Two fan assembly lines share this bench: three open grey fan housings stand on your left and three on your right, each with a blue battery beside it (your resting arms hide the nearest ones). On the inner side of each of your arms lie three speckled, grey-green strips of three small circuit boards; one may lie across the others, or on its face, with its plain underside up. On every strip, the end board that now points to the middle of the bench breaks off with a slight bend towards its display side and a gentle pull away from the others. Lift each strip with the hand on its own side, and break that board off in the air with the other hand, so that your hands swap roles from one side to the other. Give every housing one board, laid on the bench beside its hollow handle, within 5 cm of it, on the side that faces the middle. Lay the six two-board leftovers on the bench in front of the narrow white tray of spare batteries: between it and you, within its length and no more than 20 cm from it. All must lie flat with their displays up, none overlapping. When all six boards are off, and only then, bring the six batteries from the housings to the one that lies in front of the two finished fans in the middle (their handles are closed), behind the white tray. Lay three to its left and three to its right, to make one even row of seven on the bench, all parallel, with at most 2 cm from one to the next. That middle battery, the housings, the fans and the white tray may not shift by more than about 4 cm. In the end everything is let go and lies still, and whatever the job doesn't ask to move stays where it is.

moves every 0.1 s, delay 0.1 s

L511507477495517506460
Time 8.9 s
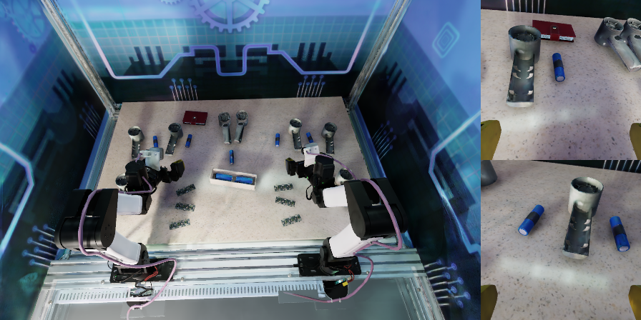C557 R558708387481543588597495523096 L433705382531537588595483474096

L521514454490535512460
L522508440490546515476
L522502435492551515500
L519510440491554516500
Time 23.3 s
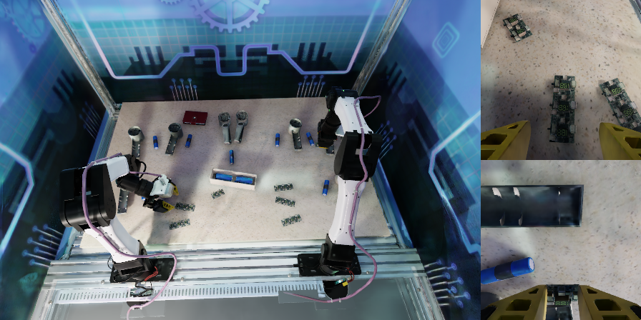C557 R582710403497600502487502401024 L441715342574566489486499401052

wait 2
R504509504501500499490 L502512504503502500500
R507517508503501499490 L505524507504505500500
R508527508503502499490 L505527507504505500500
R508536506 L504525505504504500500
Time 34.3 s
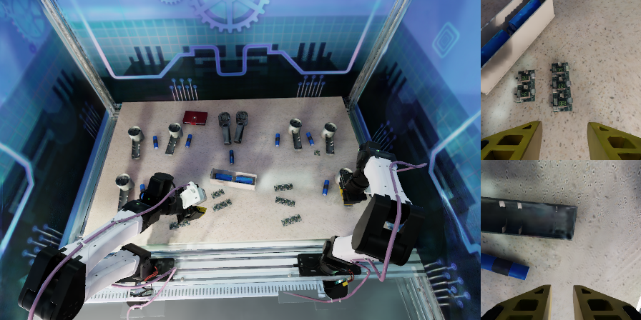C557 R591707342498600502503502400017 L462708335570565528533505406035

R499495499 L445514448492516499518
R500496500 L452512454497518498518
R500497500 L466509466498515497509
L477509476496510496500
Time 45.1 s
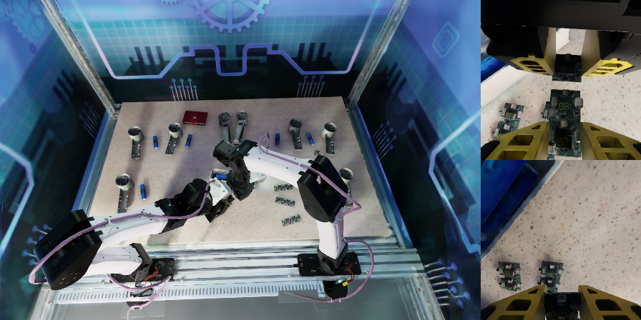C557 R498710348493600500557504418024 L487710341559568544559500419024

R507499506508499485490 L497501498
R507500507505499491490 L497500496500501500490
R508500509502500495490 L497500494500502499504
R523495505500503498490 L490506480501509499500
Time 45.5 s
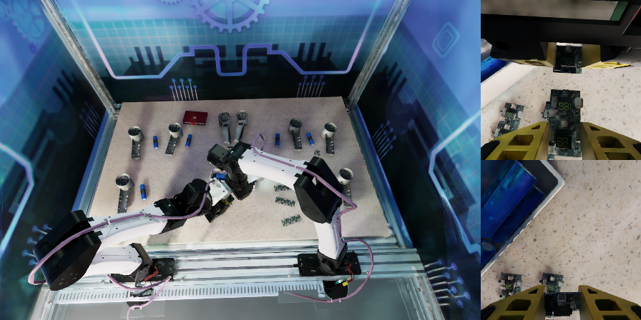C557 R499710349502600506558504419024 L487709341560567544559500419024

R537491500499506499490 L484514467501516499490
R559487496498509500490 L478520457502520498490
R568479494500510503490 L478520456503522496490
R572481493501510504490 L487519471504515494504
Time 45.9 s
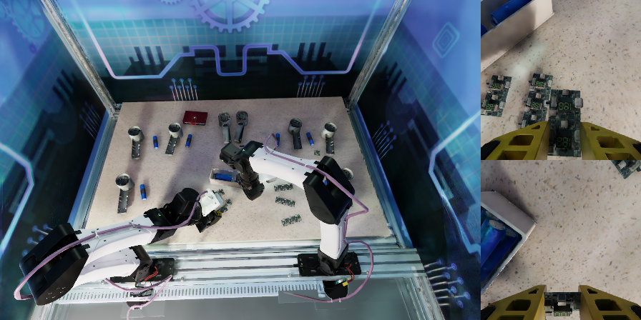C557 R512710349505600504550500414024 L479715331563568537550501413024

R572487491500508505490 L497517488504508493500
R571494490499507505490 L504515496502504495490
R570497490498506505490 L505513498501503497490
R568497490499505506490 L505506498501503497490
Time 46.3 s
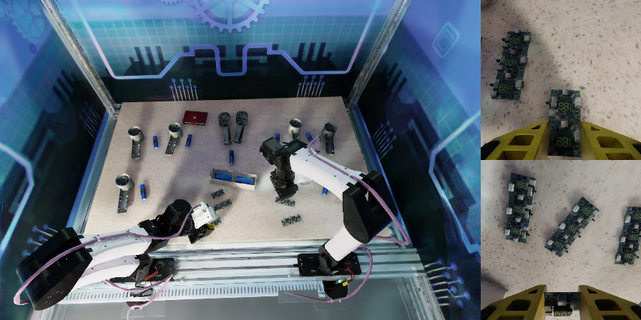C557 R540706347505600502535501406024 L475724325565569533544501410024

R567497490499504506490 L503503497500503498504
R567497489500504506490 L501503495499503499500
R567497489500504506490 L501503495499503499490
R567498488500505506490 L501503495499503499514
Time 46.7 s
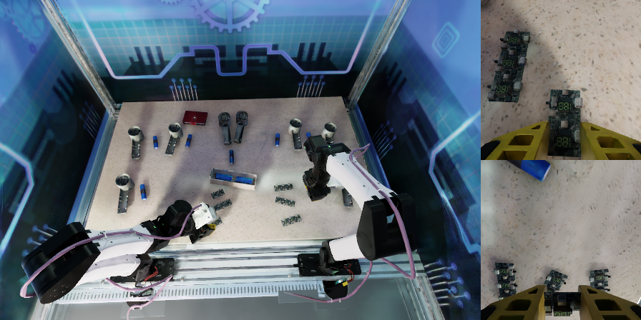C557 R566706346502600502520502402024 L475725326566568533544502410024

R566499488500507505490 L501502495499502499511
R548500490499506505490 L493502487494503504507
R531501493499505504490 L486501480489503509500
R511501498499500504490 L494473488494505504500
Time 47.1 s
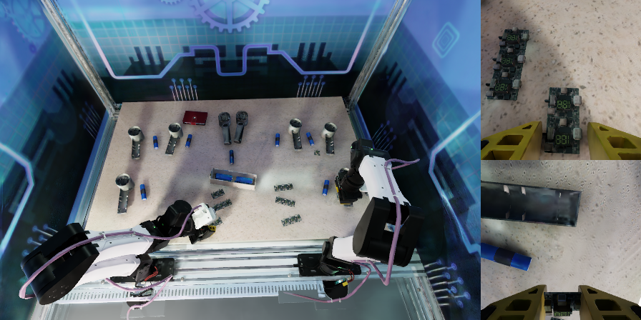C557 R589706342501600502502502400024 L475725324565569532543501410035

R501499501500499504490 L507446501499507498500
R498498502501498504490 L515452529504506494500
R498497503501498503490 L516473549506505494500
R498497503501498503490 L505507542499502500500
